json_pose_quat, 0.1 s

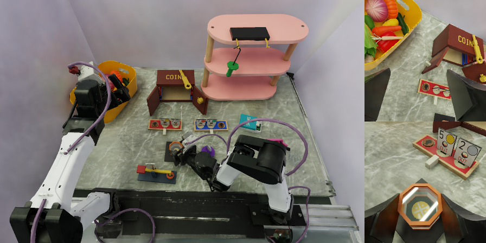R 251 75 49, 73 67 -12, 68 -73 1, 58. L 356 299 264, 94 5 -33, 18 -91 37, 85. Camera -144 44 846, 55 1 -83, 2 -100 1
{"right": {"position": [0.251, 0.075, 0.049], "rotation": [0.239, -0.697, -0.275, -0.617], "gripper": 0.058}, "left": {"position": [0.356, 0.299, 0.264], "rotation": [0.099, 0.795, 0.183, 0.570], "gripper": 0.085}}

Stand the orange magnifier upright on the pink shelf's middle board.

{"right": {"position": [0.255, 0.068, 0.076], "rotation": [0.234, -0.700, -0.274, -0.617], "gripper": 0.046}}
